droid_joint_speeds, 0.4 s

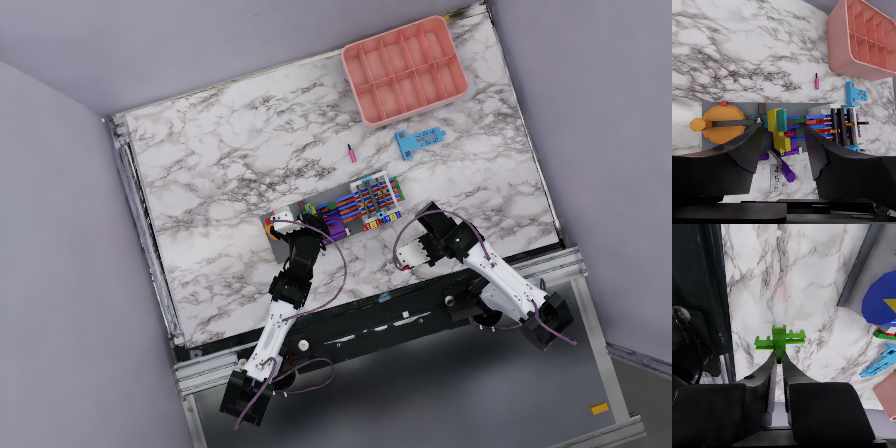R joints 26 72 50 -64 -13 -75, 173 -210 93, -6 25 -97, 98 21 0, 8. L joints -38 78 46 -1 -21 -40, 334 97 146, 84 -19 -51, 2 -92 38, 57. Camera 228 49 1462, 5 -1 -100, -29 -96 0

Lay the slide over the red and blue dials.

[-0.26, -0.17, -0.01, -0.29, 0.01, -0.14, 1.00, -0.17, -0.03, 0.24, -0.37, -0.09, -0.54, 0.36]
